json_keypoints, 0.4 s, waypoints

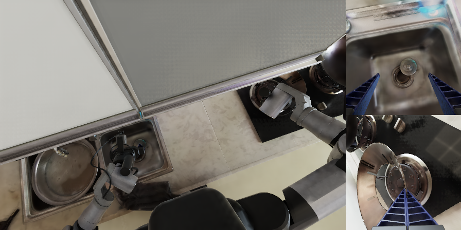R 345 -632 146, 8 -64 -77, -59 59 -55, 2. L 385 153 39, 57 -9 -82, -16 -99 0, 98. Camera 200 -23 967, 28 -10 -95, -32 -95 0
{"right": {"points": [335.7, -556.0, 237.5, 351.8, -639.0, 151.6, 339.0, -626.0, 139.5]}, "left": {"points": [317.4, 164.4, 137.4, 375.8, 95.3, 39.0, 395.1, 211.3, 39.3]}}

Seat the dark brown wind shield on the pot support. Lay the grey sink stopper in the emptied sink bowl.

{"right": {"points": [335.0, -558.2, 232.5, 351.2, -640.6, 146.2, 339.4, -628.9, 135.1]}, "left": {"points": [315.9, 165.6, 140.1, 374.6, 96.1, 42.0, 394.0, 212.6, 42.2]}}
